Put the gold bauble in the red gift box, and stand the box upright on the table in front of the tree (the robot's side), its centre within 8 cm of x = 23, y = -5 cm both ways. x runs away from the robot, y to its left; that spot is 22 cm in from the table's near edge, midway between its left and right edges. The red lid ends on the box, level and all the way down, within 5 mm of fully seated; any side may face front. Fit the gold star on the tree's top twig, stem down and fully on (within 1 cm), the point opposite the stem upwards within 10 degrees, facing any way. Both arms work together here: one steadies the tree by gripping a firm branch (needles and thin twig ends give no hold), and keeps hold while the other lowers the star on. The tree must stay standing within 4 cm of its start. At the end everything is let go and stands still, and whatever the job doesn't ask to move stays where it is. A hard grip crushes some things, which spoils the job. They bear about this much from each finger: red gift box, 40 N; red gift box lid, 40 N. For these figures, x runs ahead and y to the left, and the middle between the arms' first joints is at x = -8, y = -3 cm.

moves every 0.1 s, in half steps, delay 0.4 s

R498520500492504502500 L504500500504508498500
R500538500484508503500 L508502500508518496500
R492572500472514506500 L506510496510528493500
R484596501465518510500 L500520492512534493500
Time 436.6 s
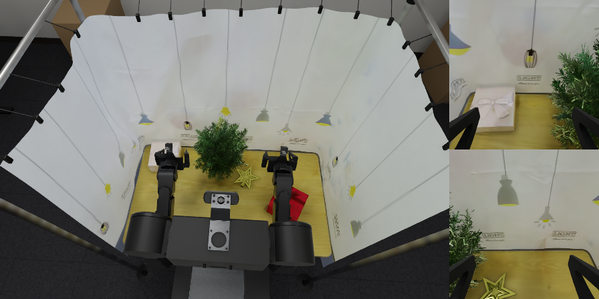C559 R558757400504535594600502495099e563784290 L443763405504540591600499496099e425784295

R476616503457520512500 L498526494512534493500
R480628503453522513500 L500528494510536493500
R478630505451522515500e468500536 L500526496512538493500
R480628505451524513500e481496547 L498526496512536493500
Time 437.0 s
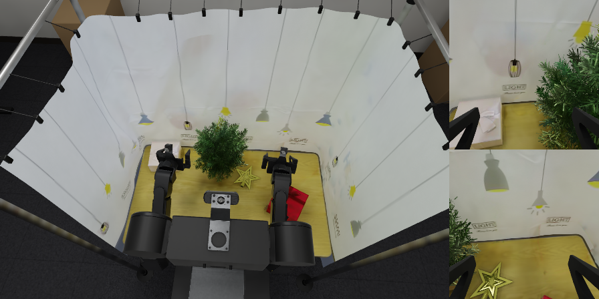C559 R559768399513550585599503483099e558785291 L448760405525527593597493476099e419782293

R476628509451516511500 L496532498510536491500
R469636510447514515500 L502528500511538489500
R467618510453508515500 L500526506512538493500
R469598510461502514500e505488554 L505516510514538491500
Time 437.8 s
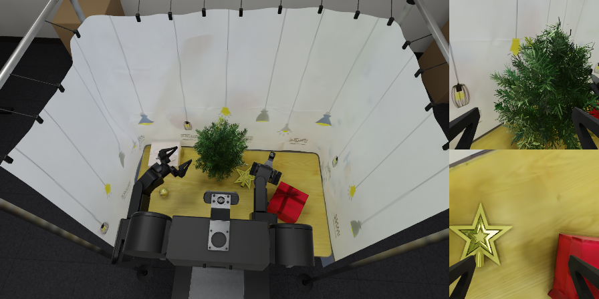C559 R551816398514594531589501455099e546784306 L454763401576496565564494424099e397772298

R504510504e525496513 L497512510506518496500
R506504504e531496510 L497508510502512498500
R514498505 L498504506502508500500
R510498505 L496502508
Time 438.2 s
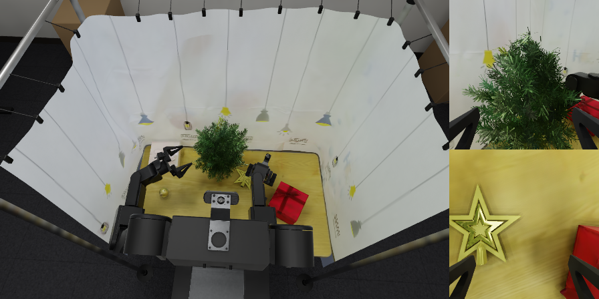C559 R547823398511597523590500457099e547783310 L457764400588484545545498411099e394769308

R504498506 L498502506
R504498506 L498500504
R506498504
R506500502 L500498504
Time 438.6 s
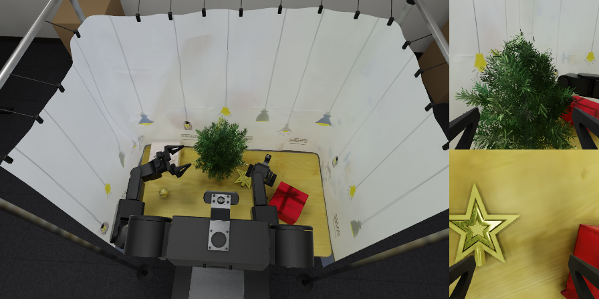C559 R547824398510597522590500457099e550782311 L457765401591481537538500407099e394767313

hold
hold
hold
hold
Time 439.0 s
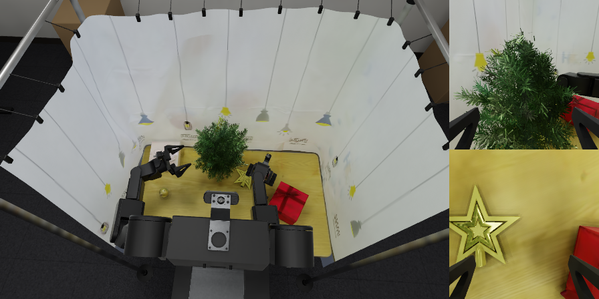C559 R548823399511597522590500457099e550782312 L457765401591481537537500407099e394767314

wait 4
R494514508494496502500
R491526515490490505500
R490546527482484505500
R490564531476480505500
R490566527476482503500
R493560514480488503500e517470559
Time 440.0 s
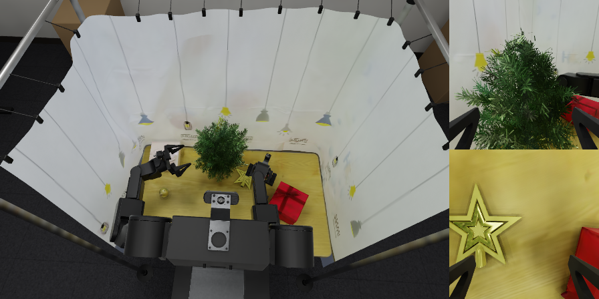C559 R546825401507598519592501460099e551781316 L457765401591481537537500407099e394767314

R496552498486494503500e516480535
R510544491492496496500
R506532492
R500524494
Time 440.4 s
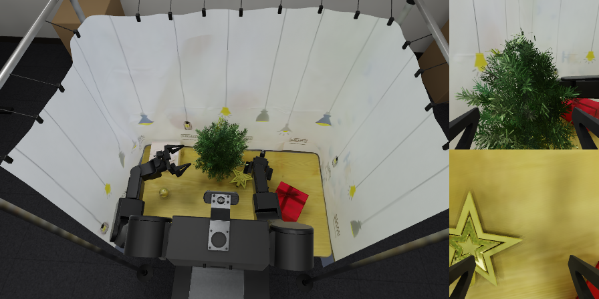C559 R542836408500600508596502472099e553777326 L457765401591481537537500407099e394767314

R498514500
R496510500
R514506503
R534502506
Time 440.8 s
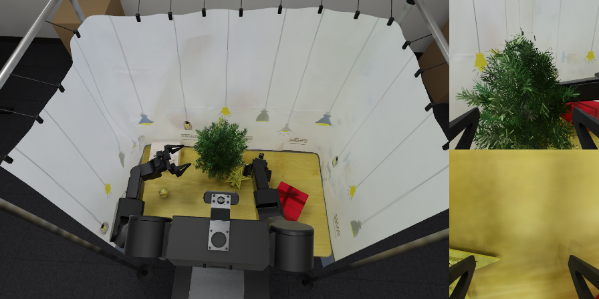C559 R544842407502600505596500474099e555774330 L457765401591482537537500407099e394767314

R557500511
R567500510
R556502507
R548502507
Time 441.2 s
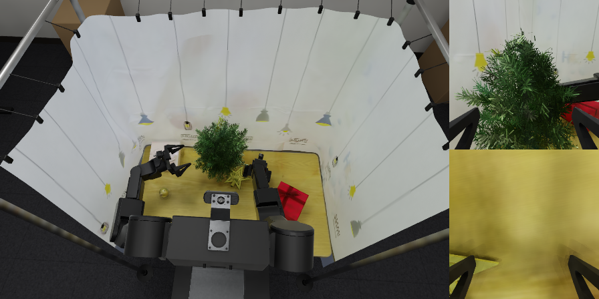C559 R544844407501600504597500475099e556774331 L457765401591482537537500407099e394767314

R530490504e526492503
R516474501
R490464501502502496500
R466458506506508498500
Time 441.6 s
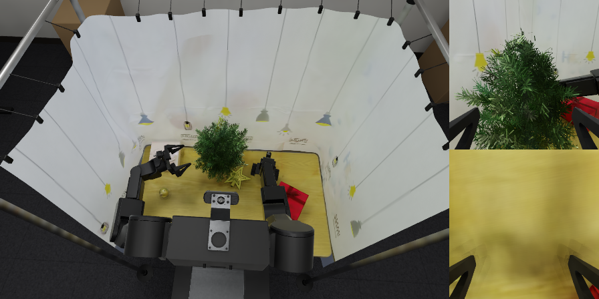C559 R556844409501600504597500475099e562772333 L457765401591482537537500407099e394767314

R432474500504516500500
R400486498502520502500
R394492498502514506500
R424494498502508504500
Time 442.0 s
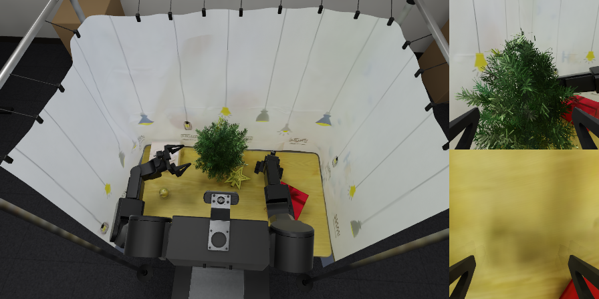C559 R560837409503600503595498468099e562771333 L457765401591482537537500407099e394767314

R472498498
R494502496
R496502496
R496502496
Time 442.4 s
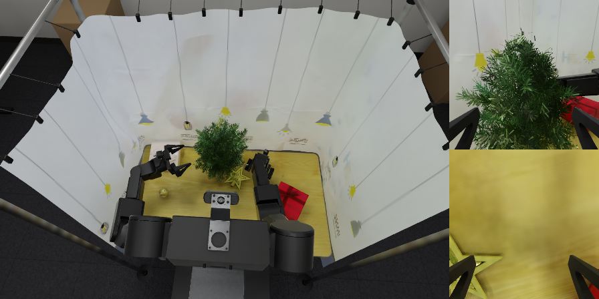C559 R543835410502600503590500457099e554773333 L457765401591482537537500407099e394767314

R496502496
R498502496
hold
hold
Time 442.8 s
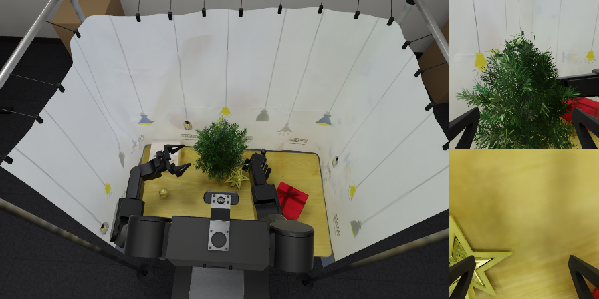C559 R543835410503600504590499457099e552773333 L457765401591482537537500407099e394767314

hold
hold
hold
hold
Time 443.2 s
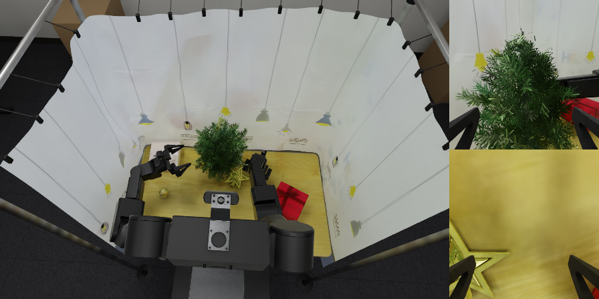C559 R543836409503600504590499457099e552773333 L457765401591482537537500407099e394767314

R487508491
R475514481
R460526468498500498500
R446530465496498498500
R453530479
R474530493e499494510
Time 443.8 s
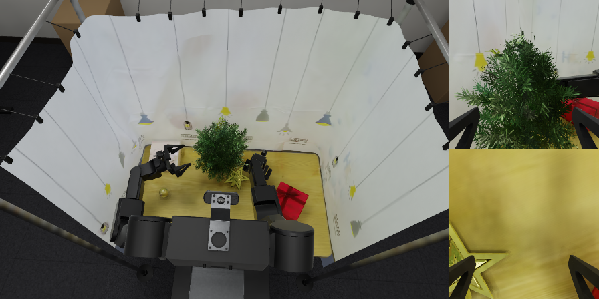C559 R543836408504600504590498456099e551774331 L457765401591482537537500407099e394767314

R492528494e511492515
R500520498
R512510503
R518510497
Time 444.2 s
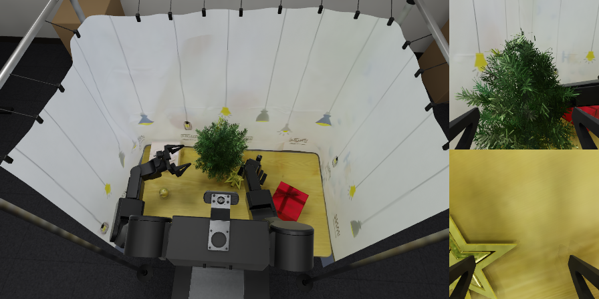C559 R535842404503600504589499455099e548775329 L457765401591482537537500407099e394767314

R534510496496500498492
R550510499496502498492
R568510502496502498487
R574510502496502498492e553488509
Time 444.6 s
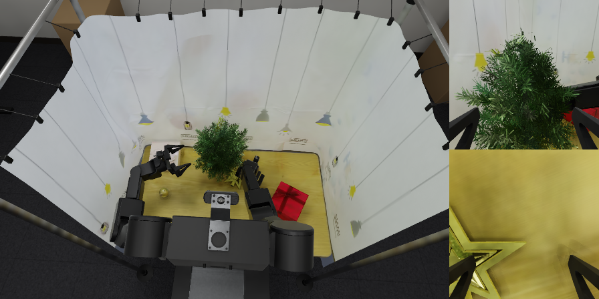C559 R534843404504600504590498457099e548774331 L457765401591482537537500407099e394767314

R574508502496504498487
R578508504498500494492
R568508502496502498487
R564508500496502500492
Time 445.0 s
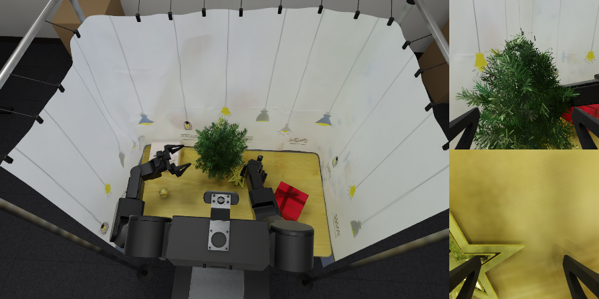C559 R542844406502600504590500457083e553774332 L457765401591482537537500407099e394767314

R546496497496502500495
R528482494
R492468502500502500508
R471458510504500500508
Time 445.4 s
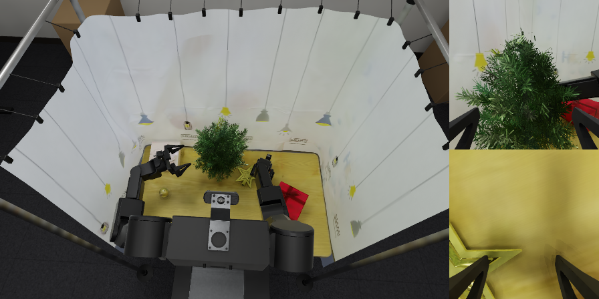C559 R552844407504600505591498458068e560772333 L457765401591482537537500407099e394767314

R439468512504498502523
R416480511504500504519
R408490507500498506518
R426492506500496506509
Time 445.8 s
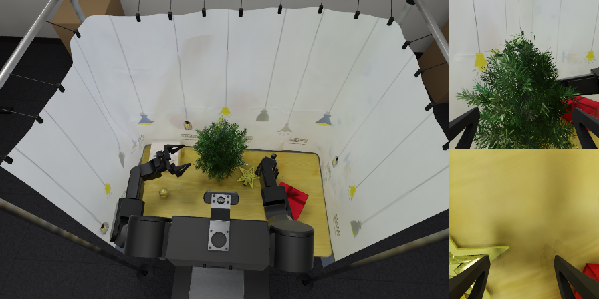C559 R557839407505600502589496455072e561772332 L457765401591482537537500407099e394767314

R472494506500498502505
R490498505
R496498504
R498498504
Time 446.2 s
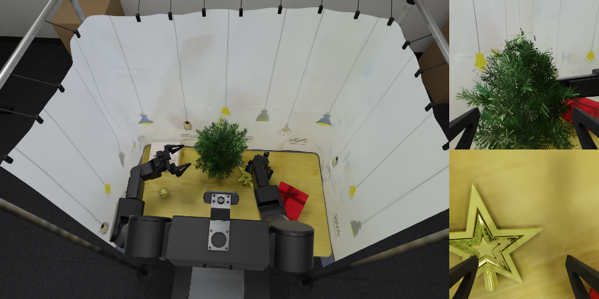C559 R543837408502600504589499454097e556773333 L457765401591482537537500407099e394767314

R500496504
R498496504
R498496504
R500498504
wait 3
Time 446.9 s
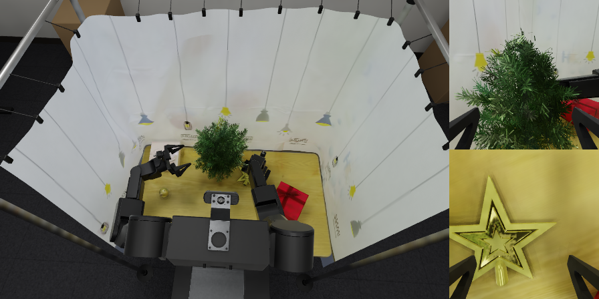C559 R542836408502600504589500455097e554773333 L457765401591482537537500407099e394767314

hold
R480506499502498502500 L518500507500500500480
R460510500502496506500 L537500512500500500480
R460522498500496506500 L571496522500502498460
R456534495498498508500 L600496528502504496466
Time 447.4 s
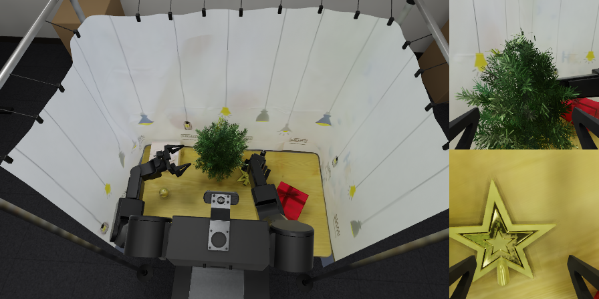C559 R542836409502600504589500455097e554772333 L457765401591482537537500407099e394767314

R472534494498500506500 L596494525502504494479
R488528497 L571498520
R494520496e503492512 L545504515
R490516497e505492514 L541504512
